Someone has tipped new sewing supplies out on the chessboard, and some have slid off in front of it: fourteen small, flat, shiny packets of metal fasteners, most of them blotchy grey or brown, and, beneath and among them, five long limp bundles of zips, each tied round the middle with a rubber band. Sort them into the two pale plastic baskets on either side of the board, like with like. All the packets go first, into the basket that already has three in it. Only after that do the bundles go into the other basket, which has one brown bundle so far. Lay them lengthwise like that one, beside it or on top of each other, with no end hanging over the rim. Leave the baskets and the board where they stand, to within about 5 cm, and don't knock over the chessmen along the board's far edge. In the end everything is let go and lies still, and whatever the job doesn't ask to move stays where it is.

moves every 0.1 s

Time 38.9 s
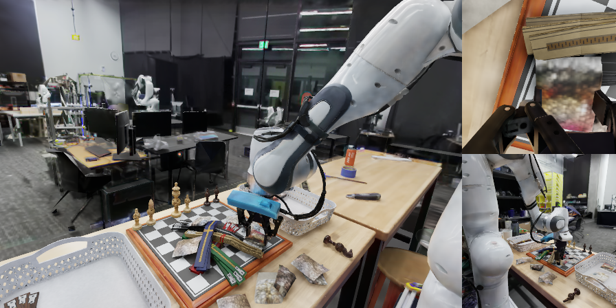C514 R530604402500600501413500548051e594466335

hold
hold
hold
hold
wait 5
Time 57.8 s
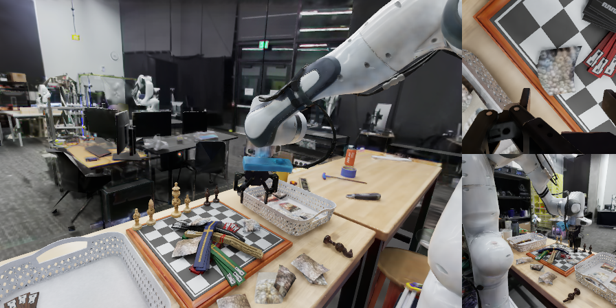C514 R528583422499600499400499493074e595466338

R501504506
R501504505
R501503505
R500502504
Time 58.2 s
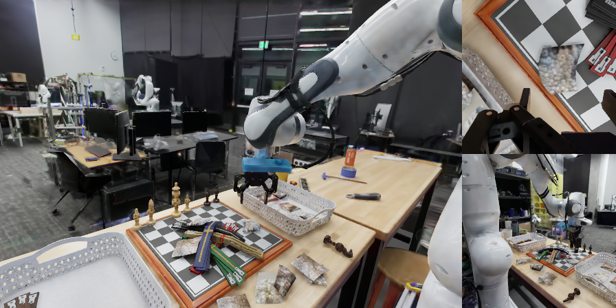C514 R528584423500600500400500493074e595466339

R501501502
R501500501
hold
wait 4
R500510503500498500500
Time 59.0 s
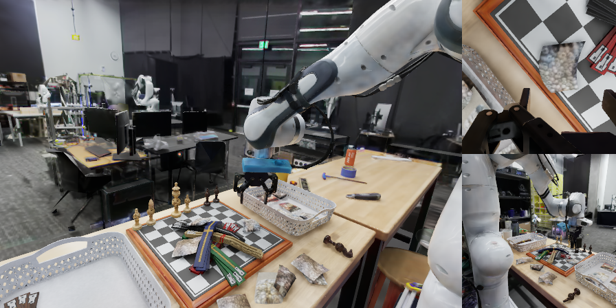C514 R528585424500600500400500493074e594466339

R499521506500496500500
R499532506500496500500
R499541505499495500500
R500542502499496500500
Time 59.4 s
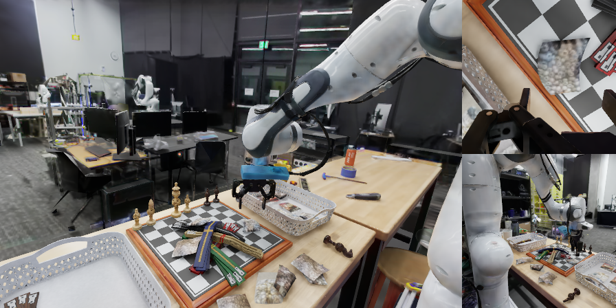C514 R527592426500600501400500491074e591468343

R501539500499496500500
R502532499
R502525498
R503519498
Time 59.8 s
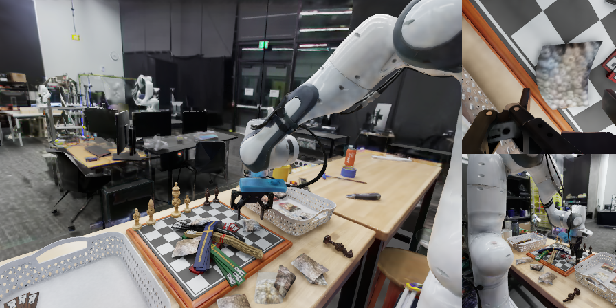C514 R527601426500600500400500490074e588470349

R503514497
R503509497
R503506497
R503503497
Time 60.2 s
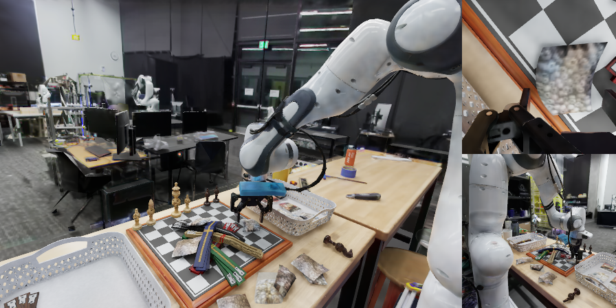C514 R527604426500600500401500490074e587470350

R503502497
R503502497500498500460
R503502497500498500460
R503502497500499500460
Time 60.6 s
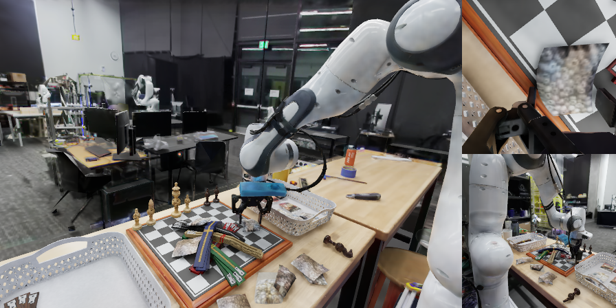C514 R527604426500600500401500489058e587470350

R503502497500499500460
R502501497500499500460
R501502497500500500460
R501502497500500500460
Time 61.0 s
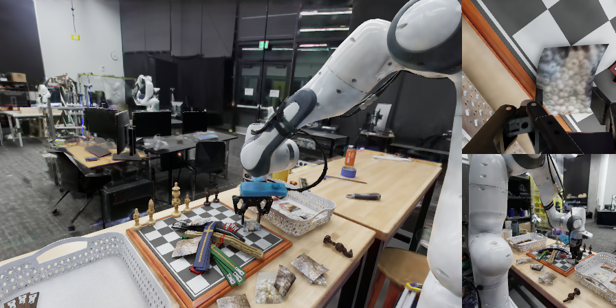C514 R528604426500600500401500488049e587470350

R501502497500500500460
R501502497500500500460
R501502497
R501502497
R501502497
R501502497
R501502497
R501502497
R500502497
R500502497
R500502497
R501502497
R501502497
R500502497
R500502497
R500502497
R501486497
R501469497
R513444502499496500490
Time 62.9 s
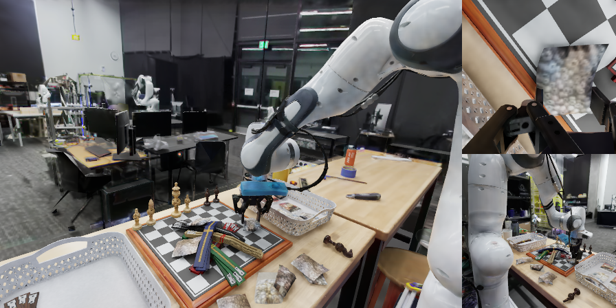C514 R528602426500600501401500487048e588469348

R526421506499491499490
R551425517499485500490
R572439525499480500490
R588463531498477500490
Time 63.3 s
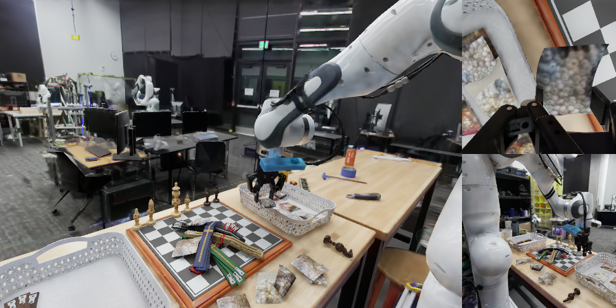C514 R542583433500600502404500471048e597466340

R594482532498476499490
R593495531497476499490
R590501530497476499490
R580517527498480499490
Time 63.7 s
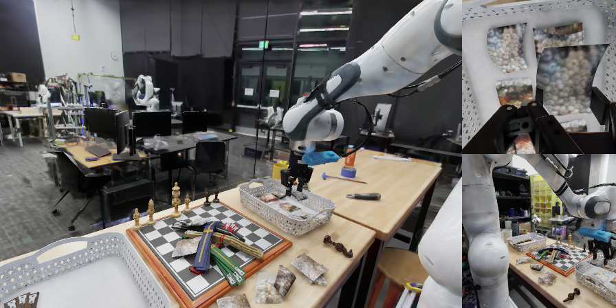C514 R571582445500600502414501449048e602466340

R570533526498485499490
R544549520498491500490
R522559516499496500490
R505553511
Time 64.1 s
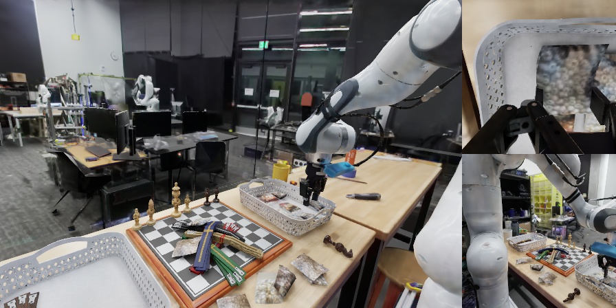C514 R587595449501600501420501440048e601467348

R498543508
R496524507500500501518
R495509507500500502518
R494499506500501502518
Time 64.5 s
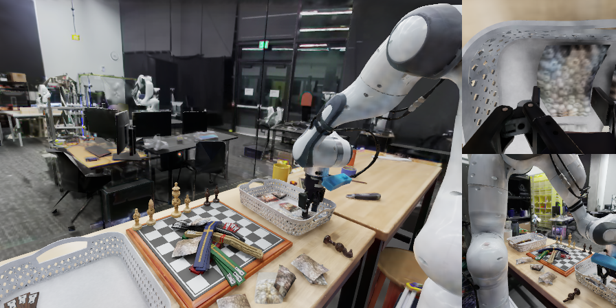C514 R588605449502600500420502439058e598470355

R494495506500501503512
R494495507
R494495507
R496495506
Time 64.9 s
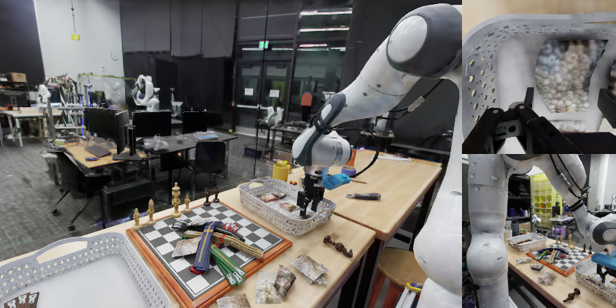C514 R586604450500600500420500440066e598470355

R498497504
R500498502
hold
hold
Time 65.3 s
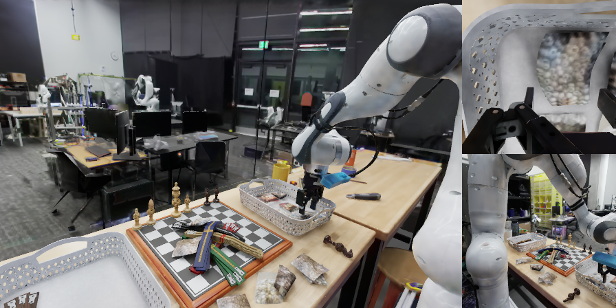C514 R586603451499600501420500440066e598470355

R500501498
R500501498
hold
hold
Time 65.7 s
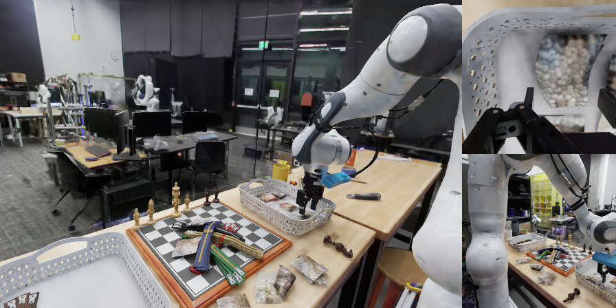C514 R586603451499600500420499440066e598470355

hold
hold
R500486501
R500471501
R490448497501499499518
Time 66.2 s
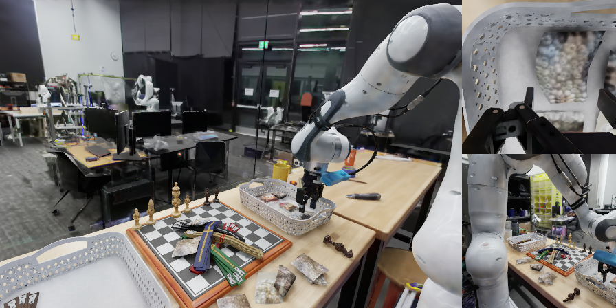C514 R585600452499600499420499440067e598469354

R481429491501498499518
R457433480502496499515
R437444472502494499506
R423467465502492499500
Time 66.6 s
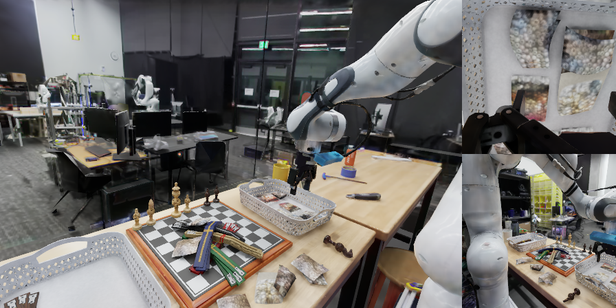C514 R572583448498600499424498435084e600467344

R418485463501491498500
R419497463501491497500
R421501465501490497500
R422501467502490497500
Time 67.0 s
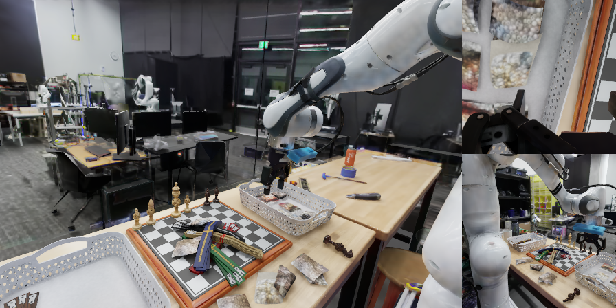C514 R544580437498600499433498426083e597466341

R421501471502489498500
R419501474502490498500
R418502476502490498500
R416502477501490498500
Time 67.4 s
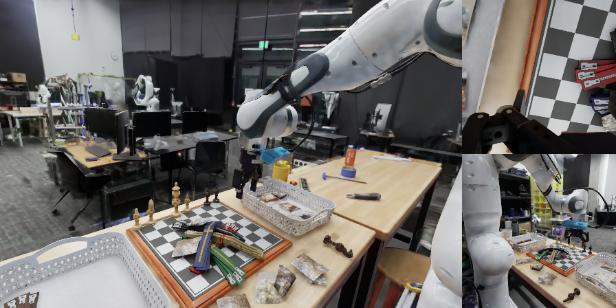C514 R519580426498600499443498418083e591467342

R416503477501491497500
R420502480501493497500
R424503482502494497500
R439503488502496498500
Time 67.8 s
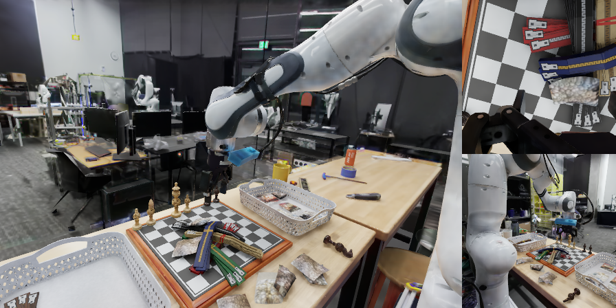C514 R494580416498600498452498412083e583470346

R452503492502499498500
R472502499502501497500
R487501503502502497500
R496500505502502497500
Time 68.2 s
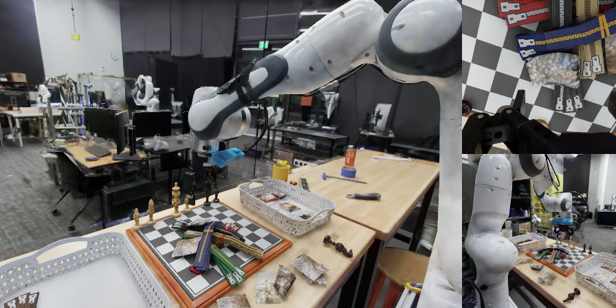C514 R485581414498600498453497412083e577473349

R500499505503502498500
R501499504503502498500
R501499503503502498500
R501499502
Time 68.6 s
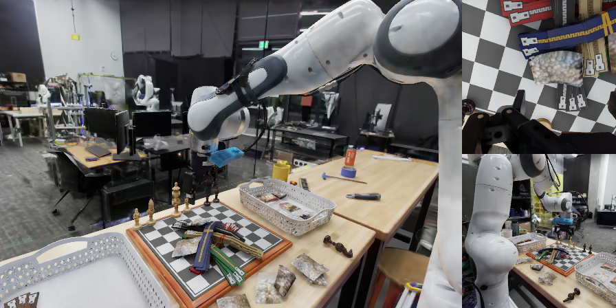C514 R485580415499600499452499412083e577473350

hold
hold
hold
hold
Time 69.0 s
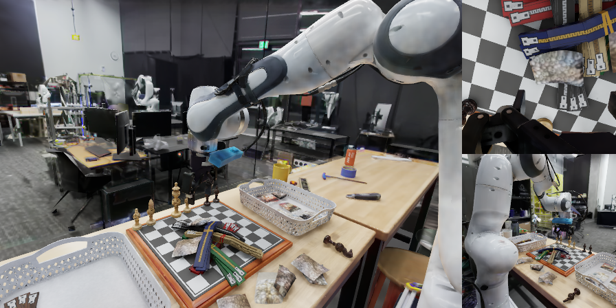C514 R485580415500600500452500412083e577473349

hold
hold
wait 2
R498512502496491502500
R497524504492484504500
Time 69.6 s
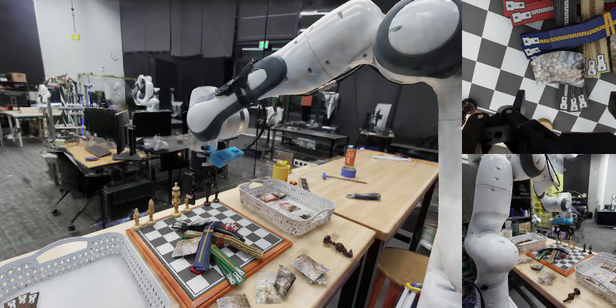C514 R485581415500600499455499411083e576474350

R496536504490481505500
R495543504489482505500
R493542504492488505500
R490539502495492505500
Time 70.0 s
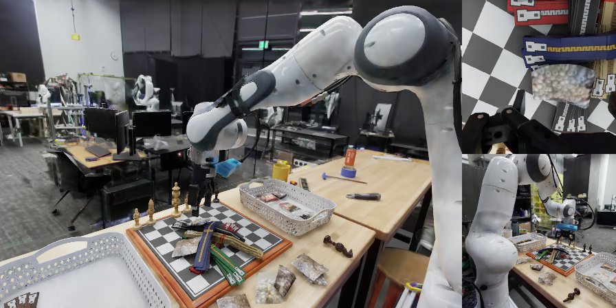C514 R486593416501600490469491405083e573477355

R489532500498496505500
R489526499499498505500
R490518498499498505500
R492514499499499505500
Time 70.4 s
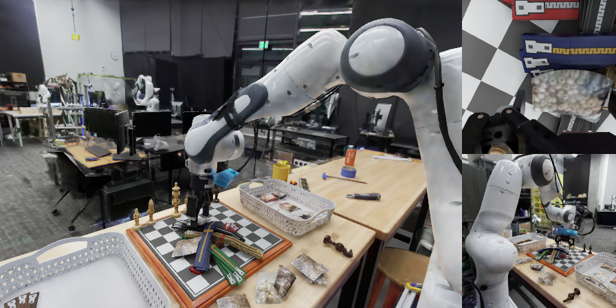C514 R485601415501599489471490405083e570480358

R493508499499499505500
R493505499500499505500
R493502499500499505500
R494502499500499505500
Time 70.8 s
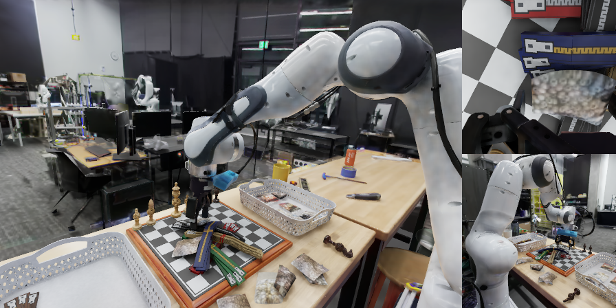C514 R485602415500599489471490405083e569481359

R494502499499499504460
R495502499499499504460
R496502499499499504460
R498502500500500503460
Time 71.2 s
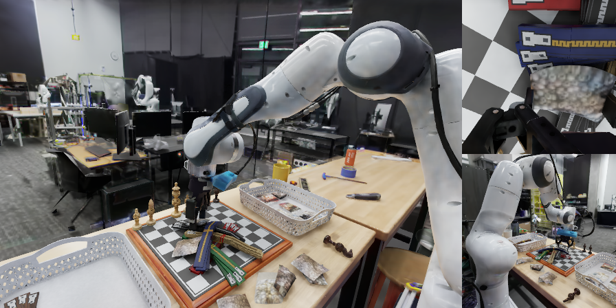C514 R483602415497599489472489405065e569481359

R501502500500500501460
R502501499500500500460
R502500498500500500460
R502500498500500500460
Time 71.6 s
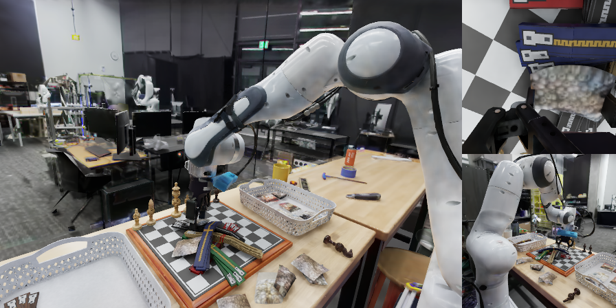C514 R483602416496599489472488405064e569481359

R502500498
R502500498
R502500499
R502499499
R502499499
R502499499
R502499499
R502499499
R502499499
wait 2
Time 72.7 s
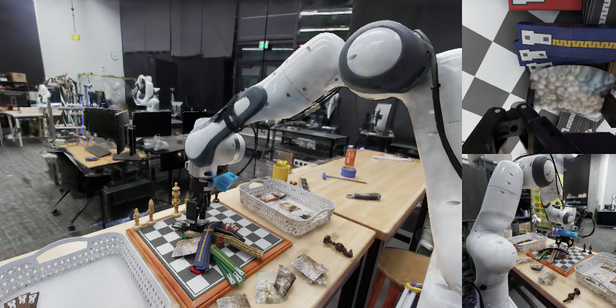C514 R483602415496599489472488405064e570480359

hold
hold
R500486502
R501472503
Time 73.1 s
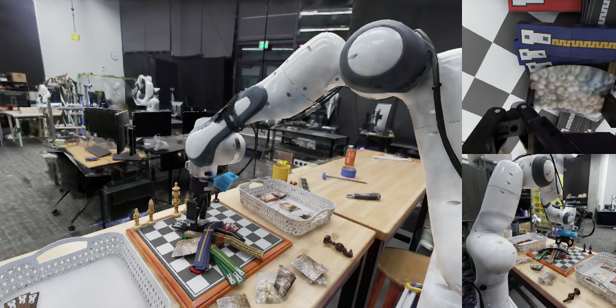C514 R484602415496599489472488405064e571480358

R508449512500503499490
R515430520500506499490
R531432537501512498490
R545442550502518498490
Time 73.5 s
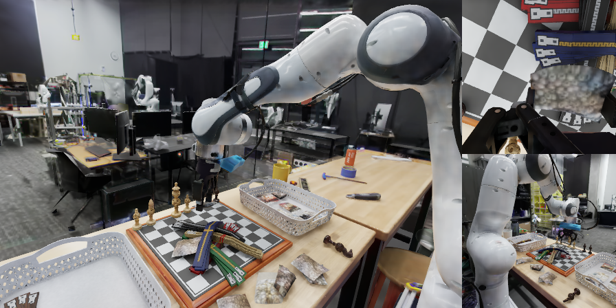C514 R490586422496599491467490406064e576476355

R556464559503522497490
R561482563503525497490
R562494563502526496490
R562499561503527495490
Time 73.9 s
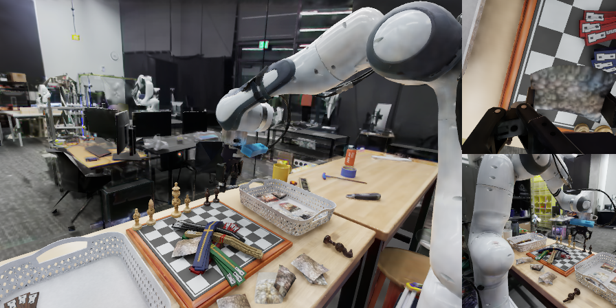C514 R509579441495600494445493417064e582473355

R562499561503526495490
R561499563504525495490
R559503567504523495490
R558506571504521495490
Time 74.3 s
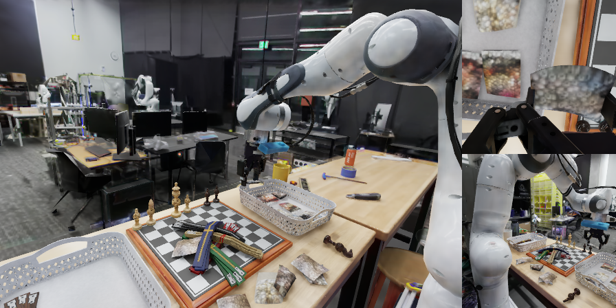C514 R530579456497600497427496432064e586474359

R548523566504515496490
R539540561503509497490
R521551546503505497490
R507556533502502497490
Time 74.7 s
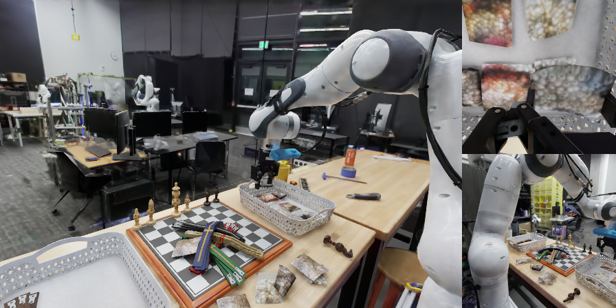C514 R544590469499600499420498440064e586478366

R496546524
R492535519
R492518517502499499518
R491506516502499500518
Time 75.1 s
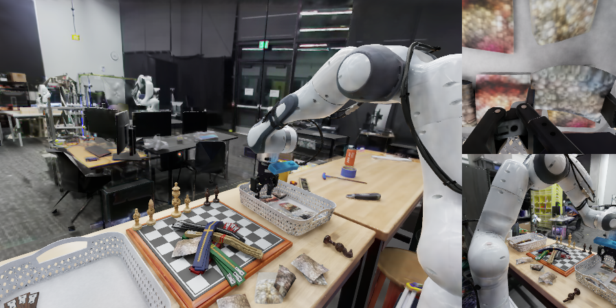C514 R545601470500600498420499441066e583482372

R491500516502499500518
R491498515502499500512
R491499514
R492500513
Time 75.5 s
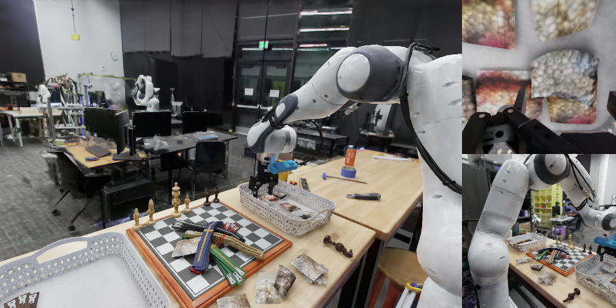C514 R544600472500600499420499440082e583482372

R493501512
R495502509
R497502505
R499501502
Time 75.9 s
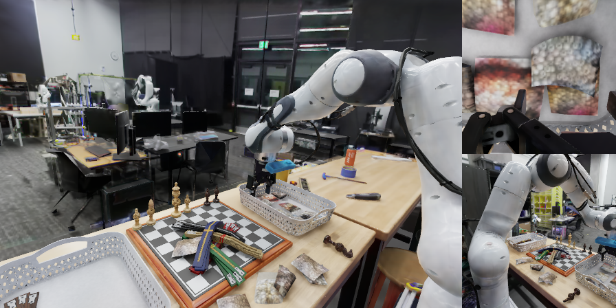C514 R542601474500600500420500440082e582484373

hold
R502498499
R503498498
R503498498
R503498498
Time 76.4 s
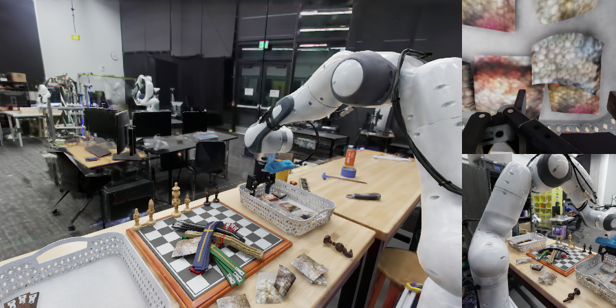C514 R542601475500600501420500440082e581484374

R502499497
R502499497
R501499497
R501499497
R501498497
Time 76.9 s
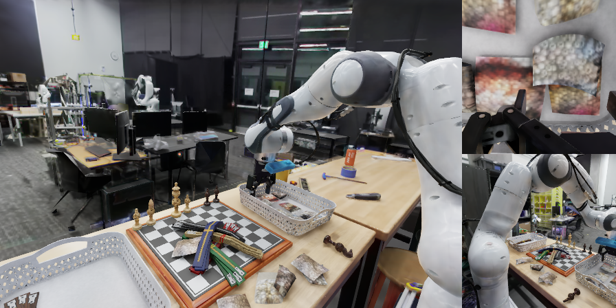C514 R542601475500600500420500440082e581484374

R501498498
R501498498
R501498499
R501498499
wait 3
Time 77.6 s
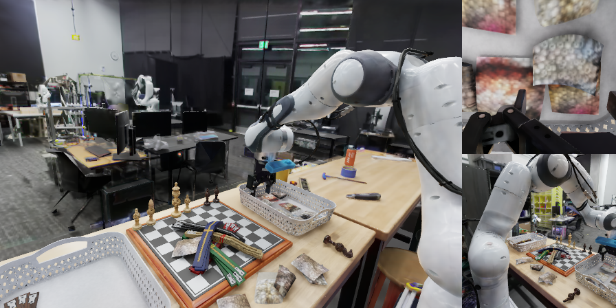C514 R542601474500600500420500440082e582484373

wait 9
R500485500
R500471500
R490453487500498500500
R480439474500496500500
